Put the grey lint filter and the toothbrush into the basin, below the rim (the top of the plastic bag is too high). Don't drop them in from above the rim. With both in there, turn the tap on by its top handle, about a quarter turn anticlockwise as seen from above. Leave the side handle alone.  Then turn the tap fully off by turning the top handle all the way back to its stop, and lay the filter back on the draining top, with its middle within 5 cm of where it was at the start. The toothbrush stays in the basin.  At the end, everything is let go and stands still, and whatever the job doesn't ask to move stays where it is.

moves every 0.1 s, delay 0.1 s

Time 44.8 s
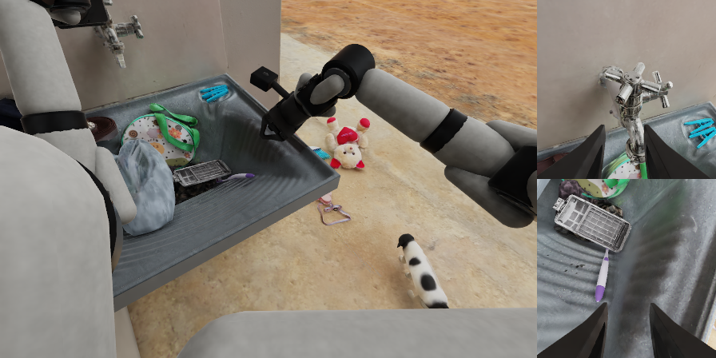C547 R499596379445574539556498583033e581561301 L413537399477535591597500524031e441570297

R517493509502502504500
R512495505501501503500
R511493506501501504500 Le505500503
R514492508502502503500 Le505500503
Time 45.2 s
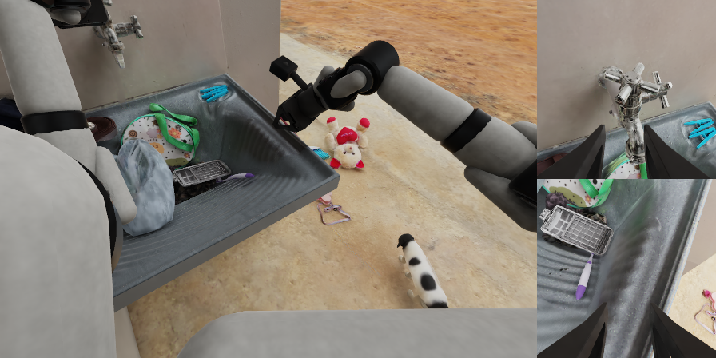C547 R506592383443570543559499580033e585561299 L413537398476535591597500525031e442570297

R511495505501502503500 L504500501
R507496503 L504499500
R506496503501500502500
R505496503501500502500
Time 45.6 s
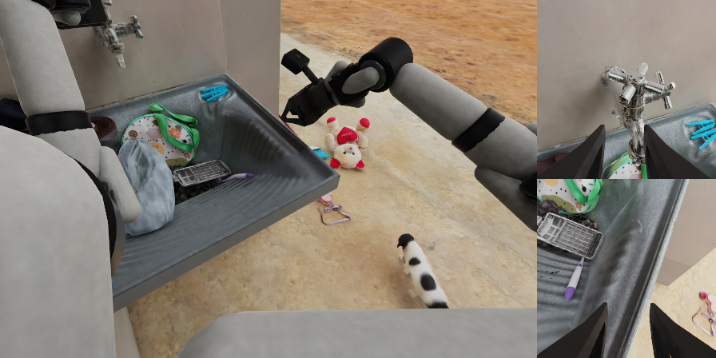C547 R510590386442567546561499579033e588561298 L413537399476535591597500525031e443570298

R507496503501501502500
R506497503
R506498502500501502500
R503498501
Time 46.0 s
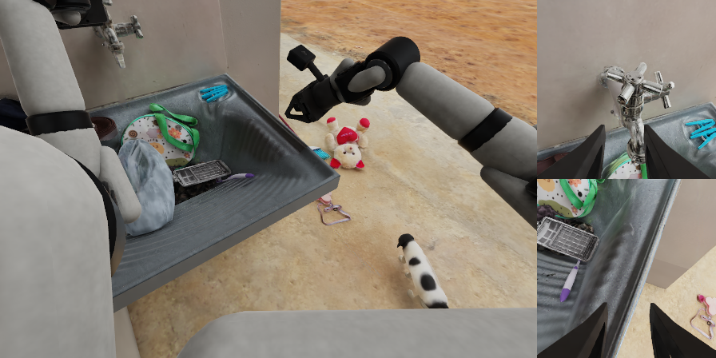C547 R513589388441565548562499578033e589561297 L413537399476535591597500525031e443570298

R502499500
hold
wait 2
L496498512
L493497523499500501500
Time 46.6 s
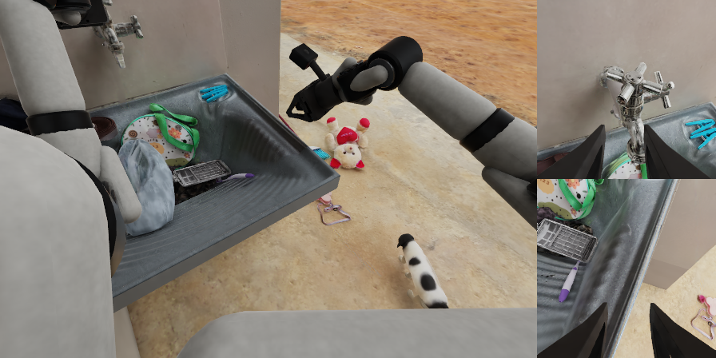C547 R513588388441565548563499578033e589561297 L413537399476535591597500525031e443569298

L494497523
L496496517
L500496510
L508498506
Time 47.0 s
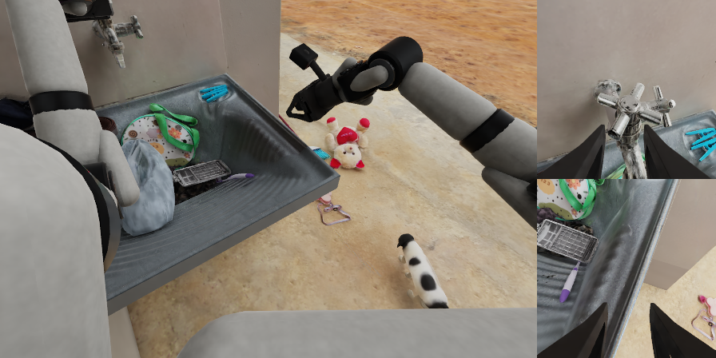C547 R513588388441565548563500578033e589561297 L412537407477535591597500525031e443564301

L512499503
L515500502
L517500504
L516500505
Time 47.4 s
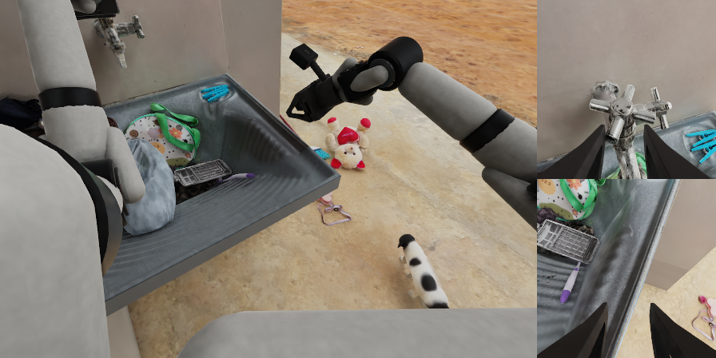C547 R513588388441565548563500578033e589561297 L415536408475535590597501526031e445564302

L511501505
L510501505
L510500505e511500505
L511499506e513500505
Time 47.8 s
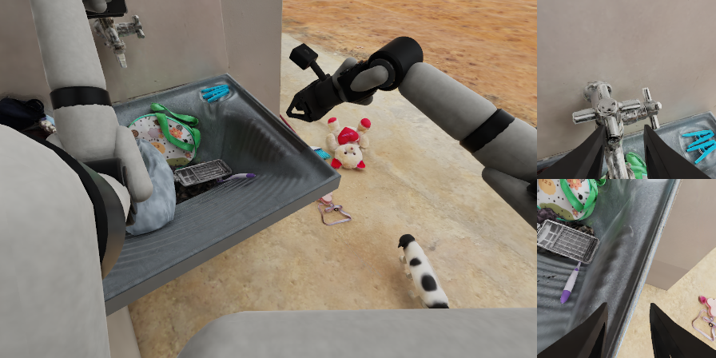C547 R513588388441565548563500578033e589561297 L418537409474535590596502527031e447564303

L511500506
L510499505
L509500505
L508501505
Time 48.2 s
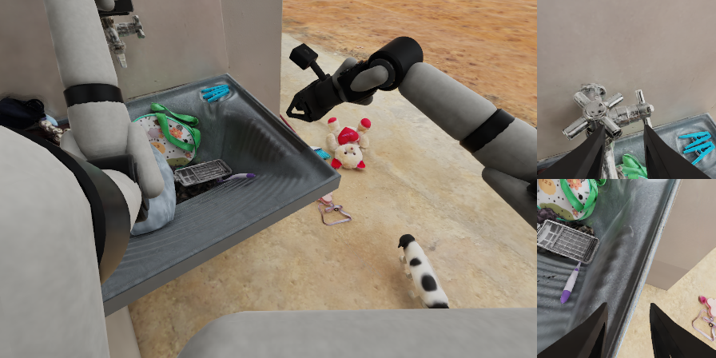C547 R513588388441565548563500578033e589561297 L420536410475535590596501526031e451564304

L506501504
L504501502
L502501501
L502501501
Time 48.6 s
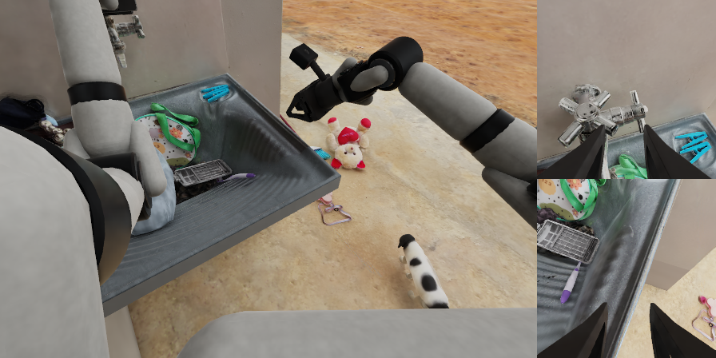C547 R513588388441565548563500578033e589561297 L421536411475535590597501526031e451564305

L502501502
L502501501
L502501501
hold
hold
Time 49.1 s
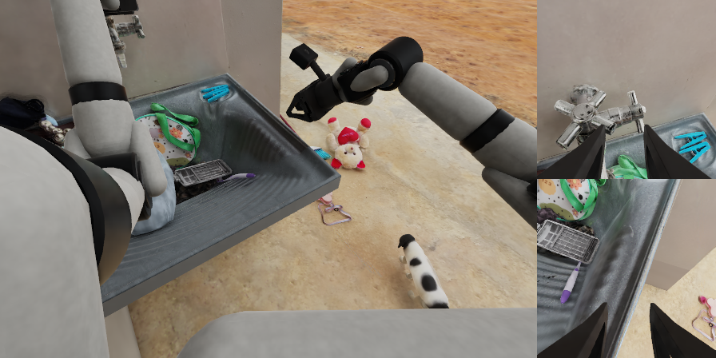C547 R513588388441565548563500578033e589561297 L422536411476535591597501525031e451564305

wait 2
L496499497500500500506
L492499494500500500506
L486499492500500500510
L484500492500499500507
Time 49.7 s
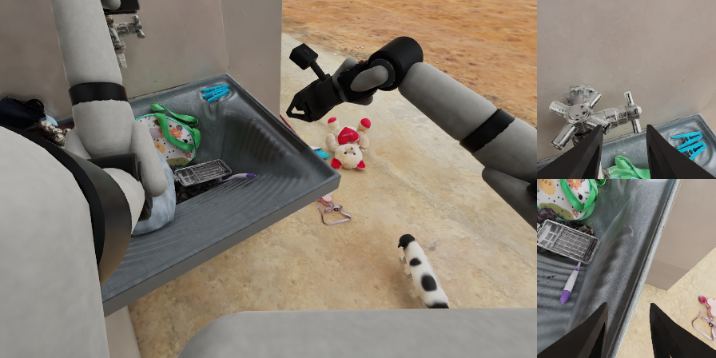C547 R513588388441565548563500578033e589561297 L423536411478534591597500524036e451564304

L479501491499498500509
L480501493499499501505
L478500494
L477501495
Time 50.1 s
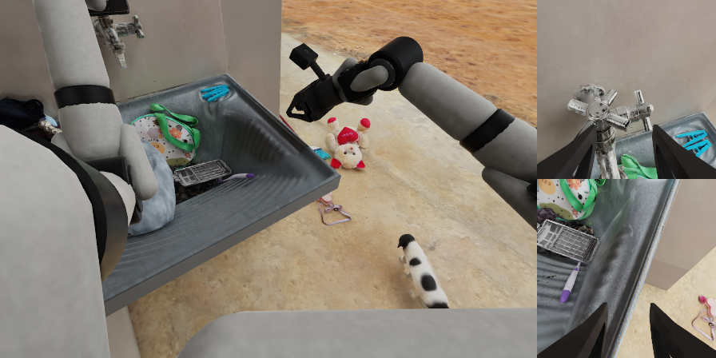C547 R513588388441565548563500578033e589561297 L419536409478534591597500523045e448564303

L474500495
L472500497
L474500494
L476499491
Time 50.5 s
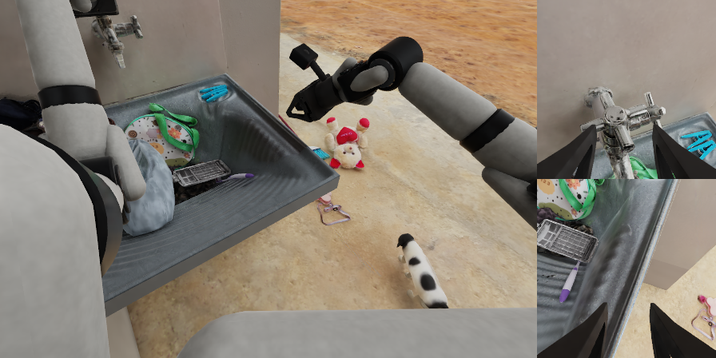C547 R513588388441565548563500578033e589561297 L413536409479534592597500522045e445563302

L483499492
L486501493
L486501492
L483500491
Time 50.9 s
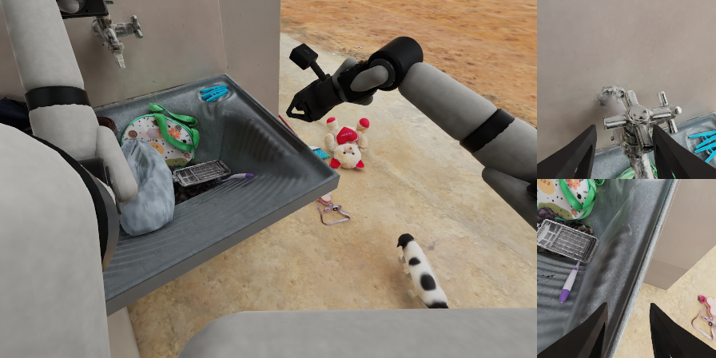C547 R513588388441565548563500578033e589561297 L409536408478534591597500523045e443563301

L485500492
L486500493
L484500493
L482500492
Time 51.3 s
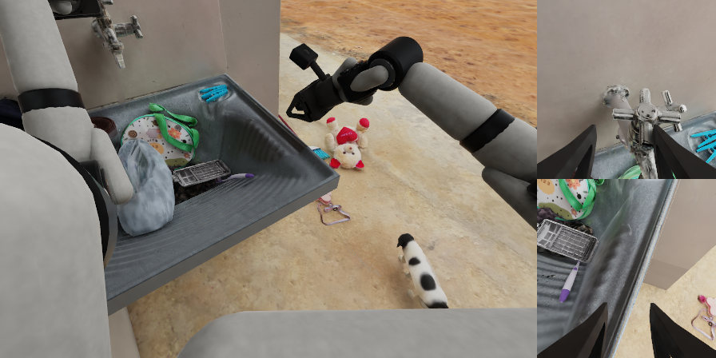C547 R513588388441565548563500578033e589561297 L408536407479534592597500522045e442563300

L483499493
L485499494500497501500
L488499494
L488500494
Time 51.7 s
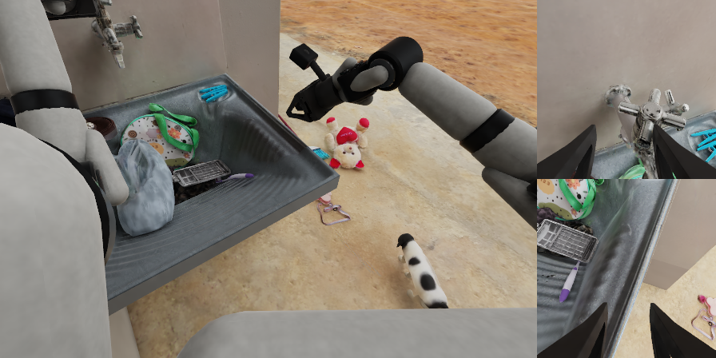C547 R513588388441565548563500578033e589561297 L407536406480534592598500522045e441563300

L489501495
L489501495
L490500496
L491499496
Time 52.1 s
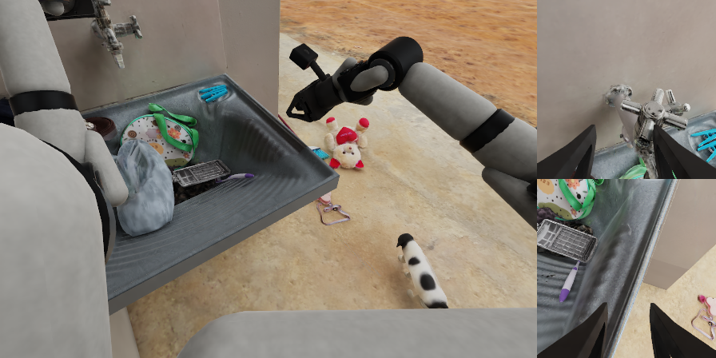C547 R513588388441565548563500578033e589561297 L406536406480534592598500522045e441563300

L492499497
L493499497
L507499500
L521499503
L523500492
L524500481
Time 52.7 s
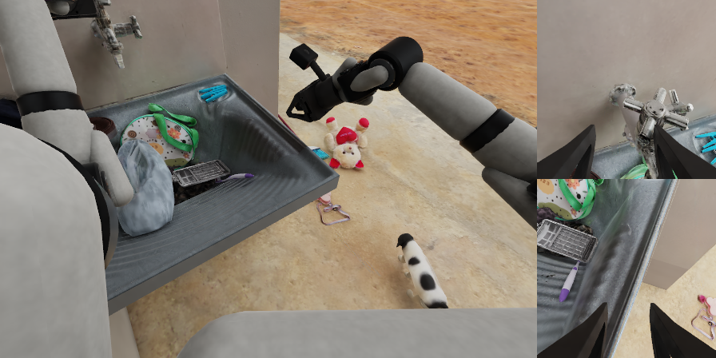C547 R513588388441565548563500578033e589561297 L407535404475534591597501526046e441565299

L519509477498509499500
L516519478496517498500
L514524478494521499500
L510523477494520500500
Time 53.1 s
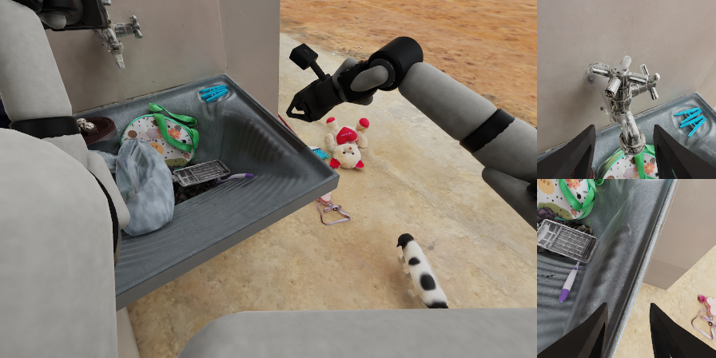C547 R513588388441565548563500578033e589561297 L415541395493538592600500508046e436571293

L516523480494520500500
L516526482492520501500
L518531486490519501508e470491471
L518531489490518502508
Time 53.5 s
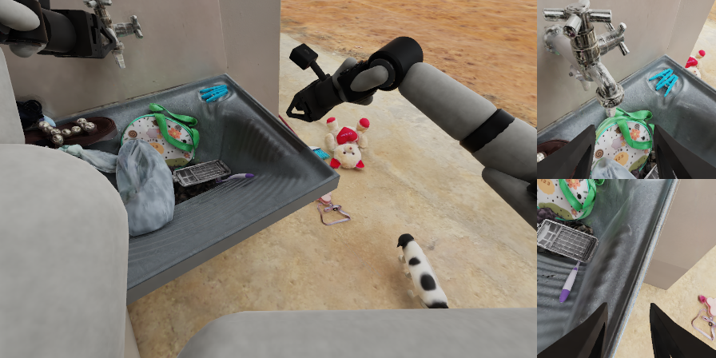C547 R513588388441565548563500578033e589561297 L421551387518547587598500480048e425572282

L519533492489517504512
L519537493487516504508
L514524496491511502505
L513522497492510503509
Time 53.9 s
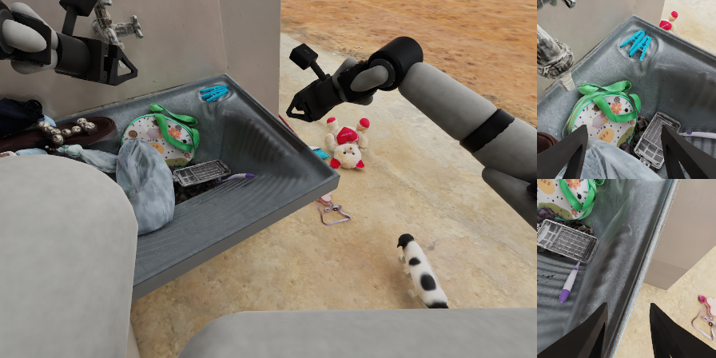C547 R513588388441565548563500578033e589561297 L426562385529559575593501463059e417567275

L518527498491512504509
L516524498492510503506
L512519500493509504510
L515520501492512506509
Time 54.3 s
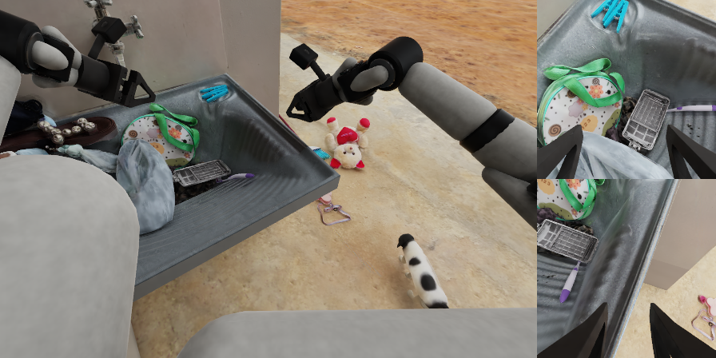C547 R513588388441565548563500578033e589561297 L431574383536569563587499451069e415562274

L515519500492510504505
L512518500492509505508
L514521501492511508508
L514516500494510505505
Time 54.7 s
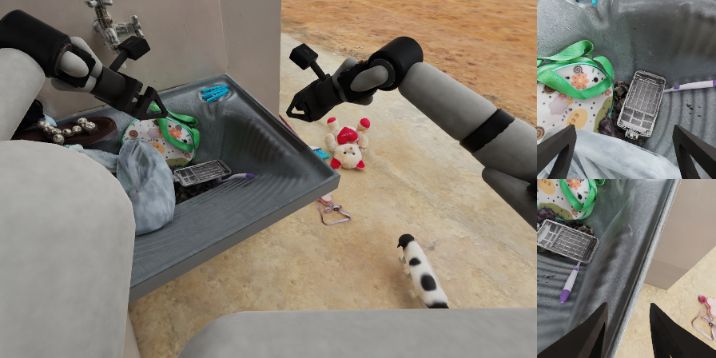C547 R513588388441565548563500578033e589561297 L437587383537581546578500438081e415555277

L512515501494509505506
L515521502492512508506
L515516501493509505500
L516515502493509505500
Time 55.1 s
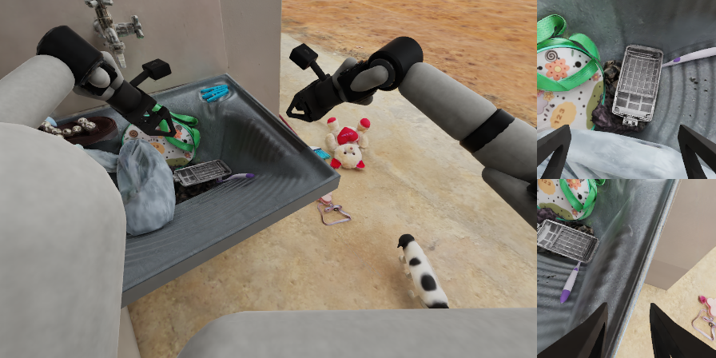C547 R513588388441565548563500578033e589561297 L438596382533588534572500430086e417550280

L512519502492511510500
L515530500489512512500
L516531501489512511500
L513515503494507506500
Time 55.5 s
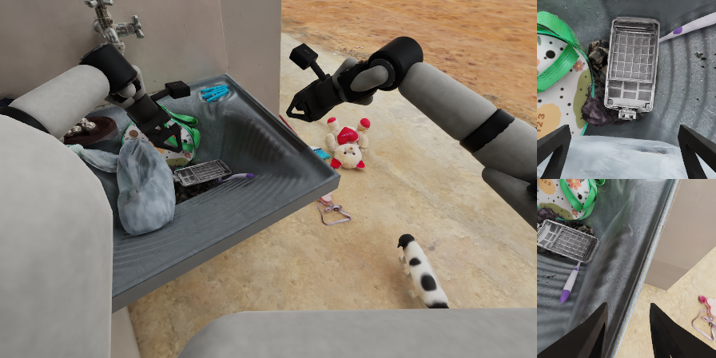C547 R513588388441565548563500578033e589561297 L439607381523596518563500422086e422548286

L511513504495504506500
L508519503493504508500
L510525501492504507500
L514516501495504503500
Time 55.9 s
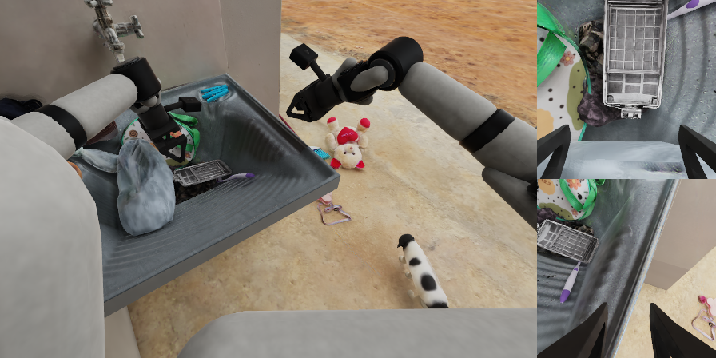C547 R513588388441565548563500578033e589561297 L439616382512599508559499419086e428549292

L511511502496502503500
L507509502496502504500
L509510501496502503500
L510508501497502501500
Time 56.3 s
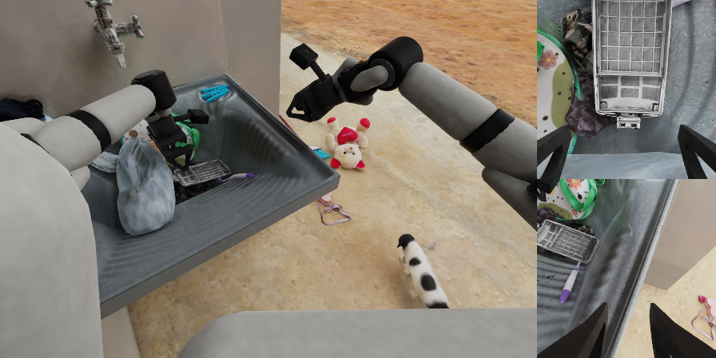C547 R513588388441565548563500578033e589561297 L440623381506600501558497419086e434551296

L508505502498502501500
L507504502498502502500
L509505501497502502500
L510505501497502501500
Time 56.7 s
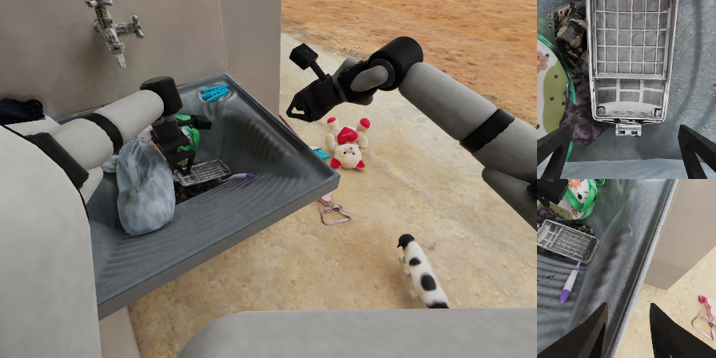C547 R513588388441565548563500578033e589561297 L439626381503600498559497419086e437552298

L509503502
L508500502
L507498502
L507498501
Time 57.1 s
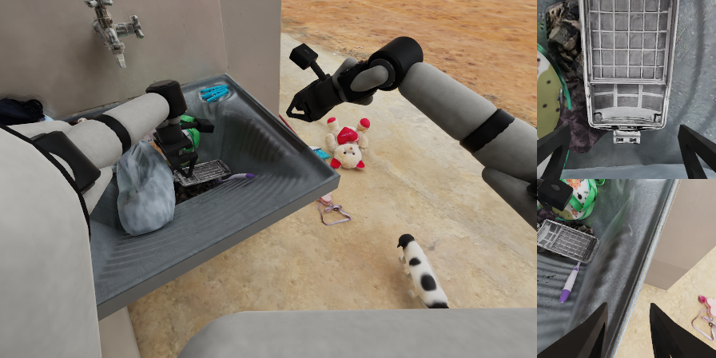C547 R513588388441565548563500578033e589561297 L440628381502600496558496419086e439552299

L507498501
L507497501
L507497501
L506498501
L504498501
L503499500
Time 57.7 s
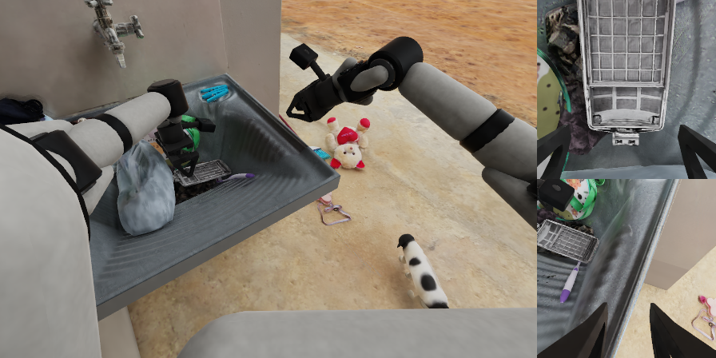C547 R513588388441565548563500578033e589561297 L441627382502600496558496418086e439552300

L501499500
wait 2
L503507502
L506514504499499501500
L507519504
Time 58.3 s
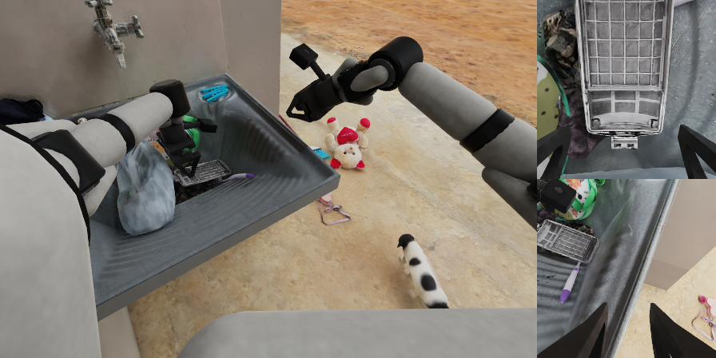C547 R513588388441565548563500578033e589561297 L442629382502600496558495418086e441552300

L506520502
L502520500
L498520498
L499513499
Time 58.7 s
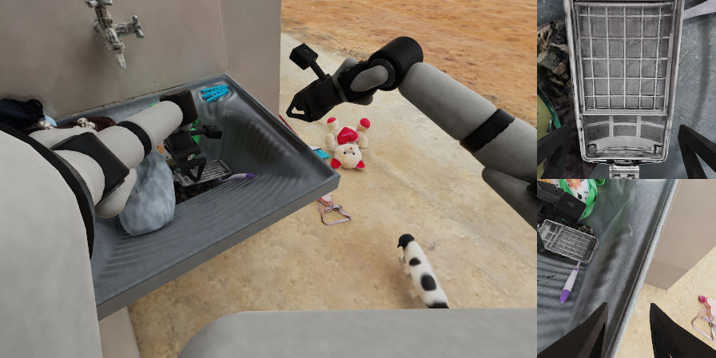C547 R513588388441565548563500578033e589561297 L444635383502600495558495418086e445555302

L500506499
L499502501501500500480
L497501500501500500480
L497502500500500500488
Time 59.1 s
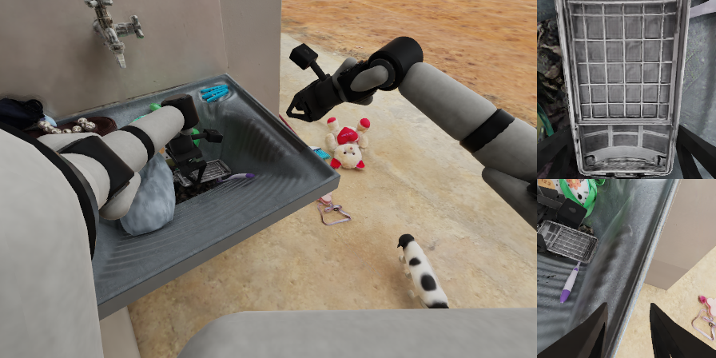C547 R513588388441565548563500578033e589561297 L444637383502600495558495418079e446557303

L499502500500500500488
L499501500500500500488
L499492499
L499482499
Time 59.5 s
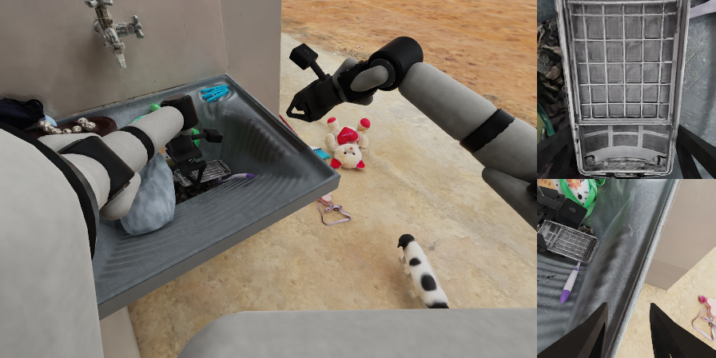C547 R513588388441565548563500578033e589561297 L444637383502600495557495418079e445556302

L501470500501500499490
L499461501
L495454503503500500490
L495454502
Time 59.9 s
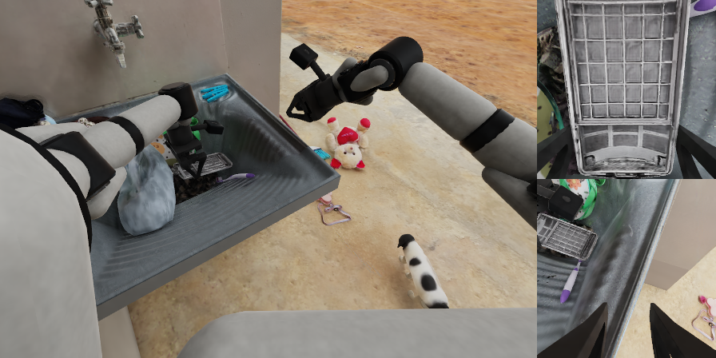C547 R513588388441565548563500578033e589561297 L445628383503600497556496417079e441552301

L496452500503500499490
L497449501503499499490
L493445496503500499490e484464489
L492443492503501499490e482461485
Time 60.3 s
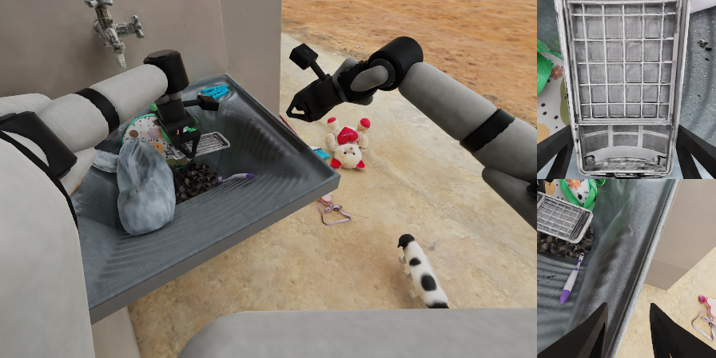C547 R513588388441565548563500578033e589561297 L445610382505600500556498417079e435544297

L486456482504501500490
L480471474503501500490
L478484467501502500490
L481493478
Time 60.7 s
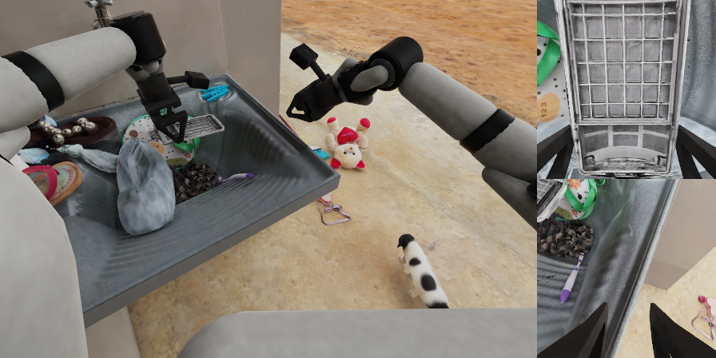C547 R513588388441565548563500578033e589561297 L443595375507600504552500415079e426533289

L482496477500501500490
L485497471500502499490
L482497465500503499490
L480497476
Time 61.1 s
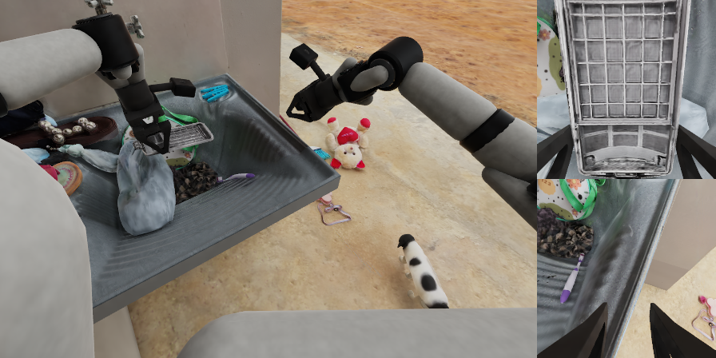C547 R513588388441565548563500578033e589561297 L437593363508600504549500413079e418529278

L482497475500501500490
L484496471501503500490
L482495465500503499490
L480496475
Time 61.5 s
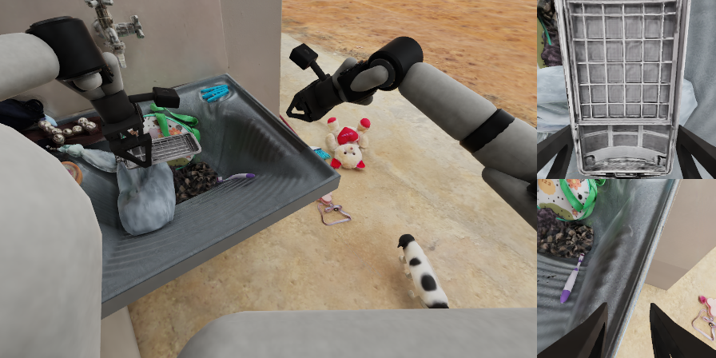C547 R513588388441565548563500578033e589561297 L433592354509599505545500411079e413524268

L481497475500500500490
L484497470501503500490
L483497464500503499490
L482496475
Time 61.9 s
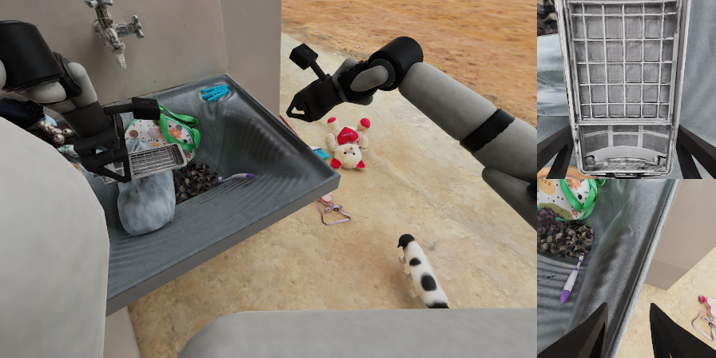C547 R513588388441565548563500578033e589561297 L427592341511599504542500409079e412516256

L482496476500501500490
L484496472501503500490
L481496466500503500490
L481494477
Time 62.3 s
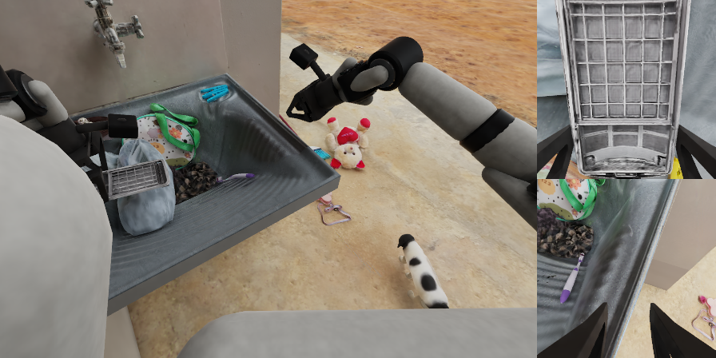C547 R513588388441565548563500578033e589561297 L422592331512599503539498408079e413511246

L483494478502501500490
L483496474502503499490
L477497467501502499490
L480494479
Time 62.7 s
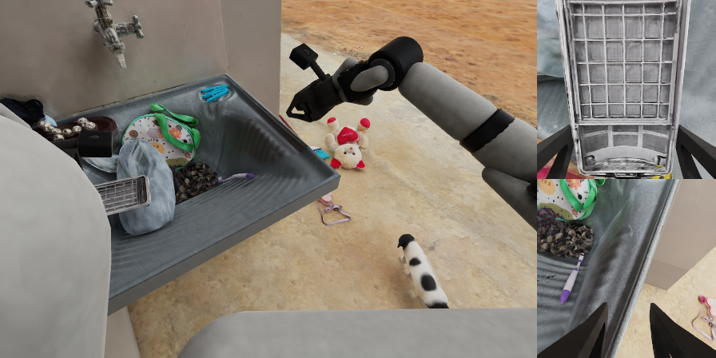C547 R513588388441565548563500578033e589561297 L416592320514599504535499406079e416505237

L480495479501501500490
L480496475501503500490
L474498468500502500490
L478495479
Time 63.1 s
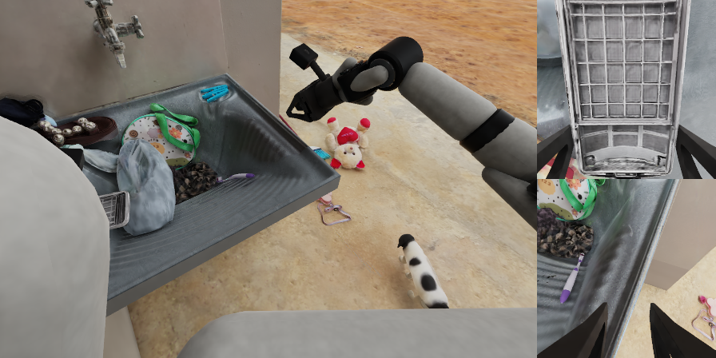C547 R513588388441565548563500578033e589561297 L410592310516599503531498405079e419501230

L480495479501501501490
L480497474502503500490
L475498467501502500490
L479496477
